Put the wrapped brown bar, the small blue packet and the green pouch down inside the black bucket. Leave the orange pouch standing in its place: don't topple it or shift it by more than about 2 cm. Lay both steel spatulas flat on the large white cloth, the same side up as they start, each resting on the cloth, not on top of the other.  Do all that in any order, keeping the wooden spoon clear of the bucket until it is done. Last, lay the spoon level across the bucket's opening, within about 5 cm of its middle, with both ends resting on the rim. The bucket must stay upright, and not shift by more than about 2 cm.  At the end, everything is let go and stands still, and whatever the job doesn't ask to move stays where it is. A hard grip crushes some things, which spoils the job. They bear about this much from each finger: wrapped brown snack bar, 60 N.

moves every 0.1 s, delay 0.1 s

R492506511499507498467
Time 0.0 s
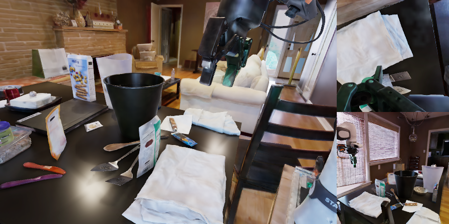C524 R523527339482598488433479429089e646465304

R484513522497514495467
R484512522497513495470
R478515528497516494480
R473515531497519493490
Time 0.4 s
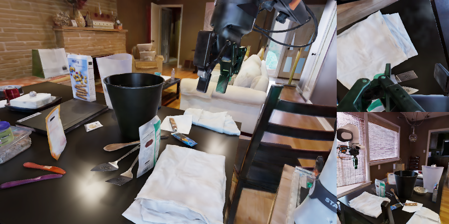C524 R521531344485598487425480437056e641461305

R477510524498515495500
R475511527499516494500
R473512530499518493500
R477509525499515494500
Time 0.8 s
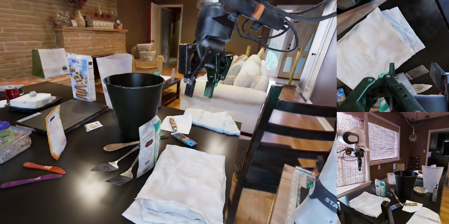C524 R515535351488598486414483452056e631456308

R475511529499517493500
R473514533499519492500
R478510527500515494500
R476512530500516493500
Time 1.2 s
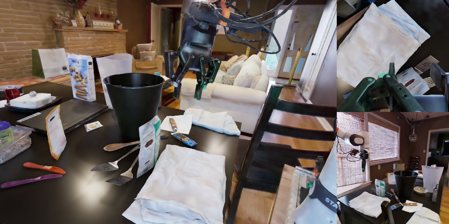C524 R510540358491599485406487467056e620452312

R473514532500518492500
R478510527501515494500
R475513529500516493500
R473515533500519492500
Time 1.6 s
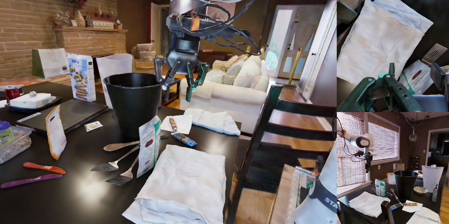C524 R505544366495599485402493482056e610449319

R478511527501515494500
R475513530501516493500
R473515532500518493500
R477510526501515494500
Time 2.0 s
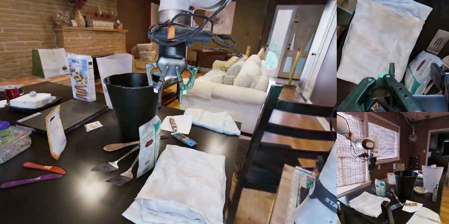C524 R499548373499599485400499499056e601448326

R474513530501516493500
R473515533501518493500
R477511526501515494500
R477512526500515494500
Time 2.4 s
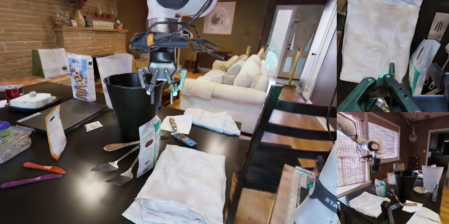C524 R494552381503599485401505516056e593449334

R478512525501514494500
R480511524501514494500
R484508518501510495500
R487508515500508496500
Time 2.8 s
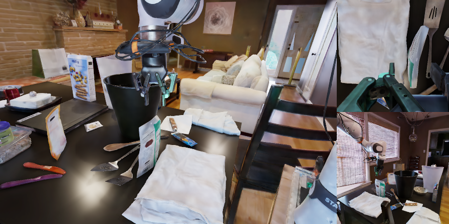C524 R489556387505599485405509528056e586451342

R491507512500507496500
R493507511501507496500
R494506510501506496500
R495506509501505496500
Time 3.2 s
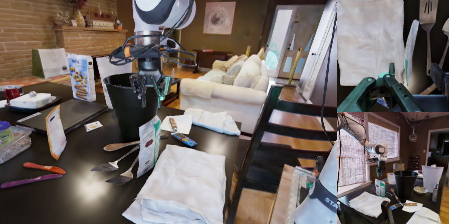C524 R486559390507599485407511534056e582453346

R495505509501505497500
R495505508500504497500
R495504508500504497500
R497502507501503497500
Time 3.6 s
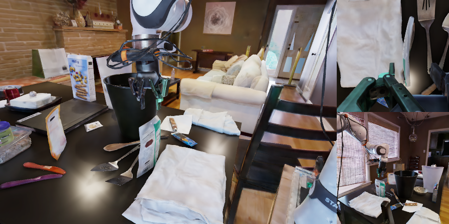C524 R485561391507598484408513538056e580454348

R498501506501502498500
R500499504
R500498504
R500497504
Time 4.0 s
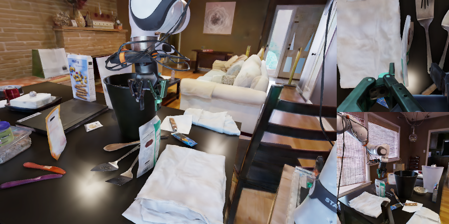C524 R485562391508598484409513539056e579454349

R500497504
R501498503
hold
hold
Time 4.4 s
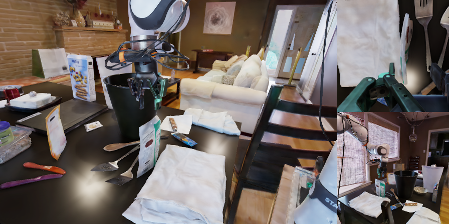C524 R485561392508599485409513540056e579454349

hold
hold
hold
hold
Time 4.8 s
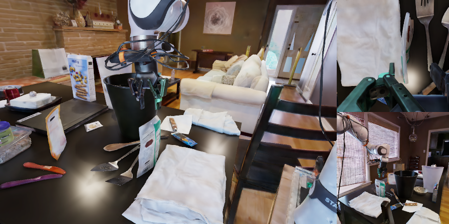C524 R485562393509598485409514540056e579455349

hold
R502514494
R504526490500499500500
R504528490
R503532490
R501531491
R500526493
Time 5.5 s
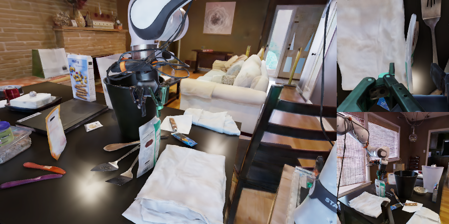C524 R487569390511598483409517539056e578456351

R500524494
R500521494502499502500
R500518495502499502500
R500516495502499502500
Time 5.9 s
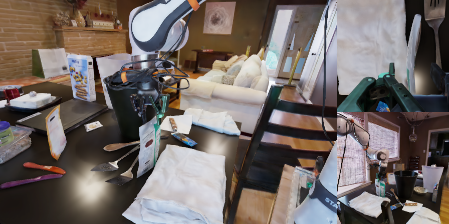C524 R487575389511598483409517538056e576456352

R499512496502500503500
R499512496502500503500
R499512496502500503500
R499513496502500502500
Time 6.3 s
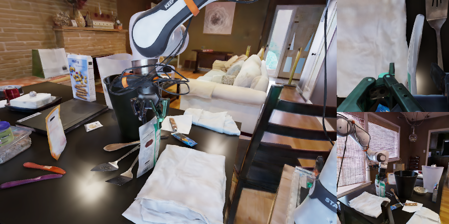C524 R487578389511598483409517538056e576457352

R499513496502500502500
R499511497502500502500
R499508497502500502500
R499505498502500502500
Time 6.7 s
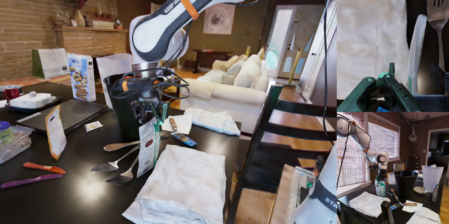C524 R488580388511598483409517538056e575457353

R498504498503500503500
R498503498503500503460
R499503498502500502460
R501502497502500501460
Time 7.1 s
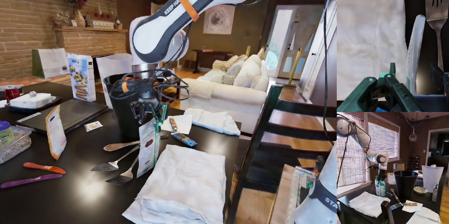C524 R487581388510598484409516538043e575457353

R502501499502500501460
R502499500501500501467
R503498501501500501477
R502497501500500500487
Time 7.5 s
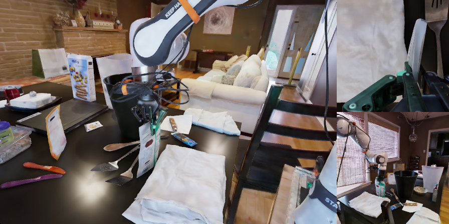C524 R487582387509598485409515538007e575457352

R501497501500500500493
R500498500500500500494
R500498499500500500495
hold
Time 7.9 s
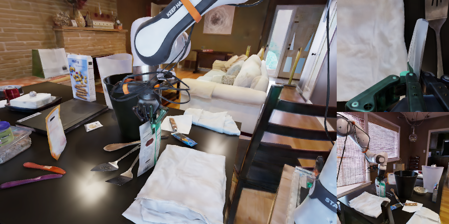C524 R487581388509599485409514539005e575457352

hold
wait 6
R499482502
R499464504
R499445509
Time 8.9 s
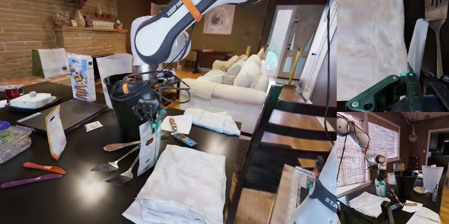C524 R487577389509599486409514539005e577455350

R498432512500501500495
R498425516501502501495
R498423518
R499423521500502502495
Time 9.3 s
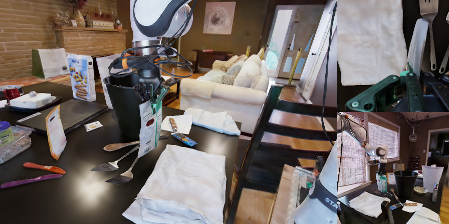C524 R487559393509599490409512540005e582453346

R499423523500502502495
R498424524500502502495
R498425525500502501495
R498425527501501501495
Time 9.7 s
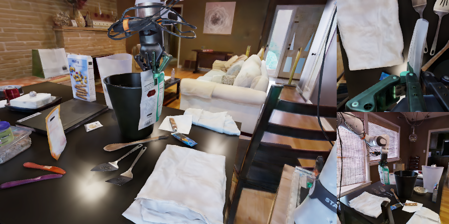C524 R488535399507600493411509544005e586451343

R498426529501501501495
R497429532502501501495
R496432536502501501495
R489444543503501501495
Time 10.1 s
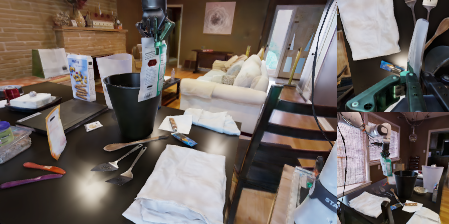C524 R489512406503600496412505547005e586452344

R482456550503502502495
R474476555502502503495
R470492557501503503495
R470501555501503503495
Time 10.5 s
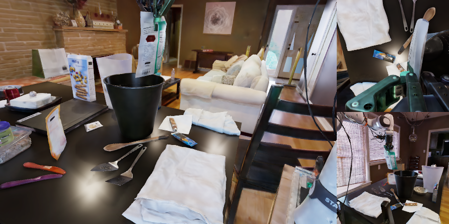C524 R485499417498600500413499550005e582454349

R469510553500503503495
R467515550500504504495
R466518549500504505495
R466526547500504505495
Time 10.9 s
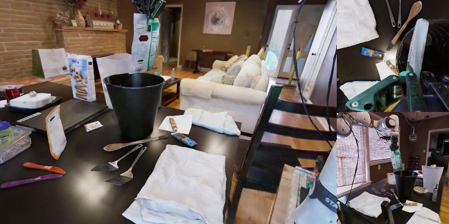C524 R478502429495600501415496553005e575459357

R467532545500504506495
R471534540499504506495
R476540534499504505495
R480544528498503504495
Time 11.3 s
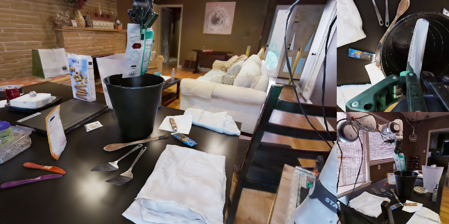C524 R471511438492600501417492555005e569464364

R482547524497503504495
R487551520497502504495
R490553517498502503495
R494555515498502503495
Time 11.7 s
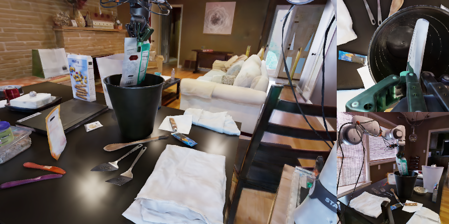C524 R467523444490600501418491557005e567467367

R496542511498501503495
R497542510498501503495
R497543511498500503495
R497549512498500503495
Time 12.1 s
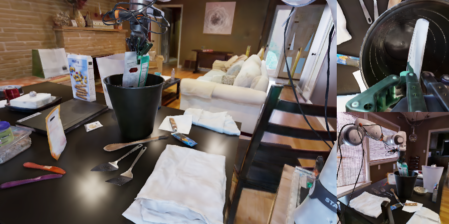C524 R467535446490599502419491557005e566469368

R497542510497500503495
R497544511497500503495
R496546512498499503495
R496550513498499503495
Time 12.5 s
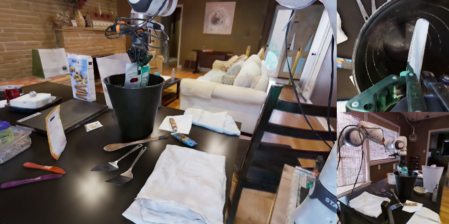C524 R466546448490599501419491558005e565470370

R496542511498499503495
R497544511498498502495
R496546512498498503495
R496549512498498503495
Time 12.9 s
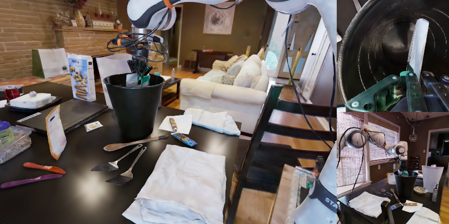C524 R466558450490600501419491558005e564473372

R496550513498499503495
R497546512498499503495
R497540511498499503495
R497533509498498503495
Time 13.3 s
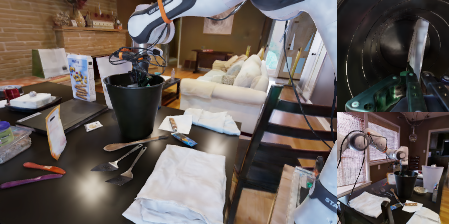C524 R466570452490600501419491559005e562476375

R497524507498498503495
R497521506498498503495
R497519506499499503495
R497519506499499503495
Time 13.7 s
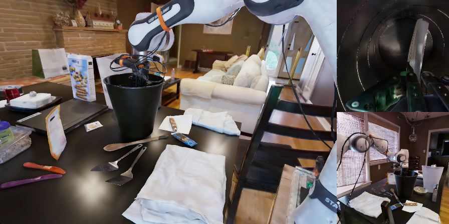C524 R466574453490599501419491558005e561479376

R497519506498499502495
R498519506498499502495
R497519507498499502495
R496518507499499503495
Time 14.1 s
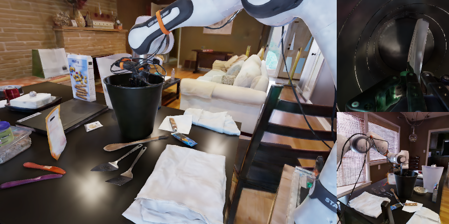C524 R466577454490600501419492558005e560480377

R496515507499498503495
R496513506499498503495
R497511505499498502495
R497509505498499502495
